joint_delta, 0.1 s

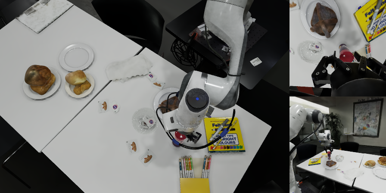R joints 8 42 13 -95 -13 135 17, 640 224 98, -1 -1 -100, -16 99 -1, 76. Camera 960 333 1037, -32 -33 -89, -72 70 0

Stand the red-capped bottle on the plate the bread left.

R500502499492500521501461
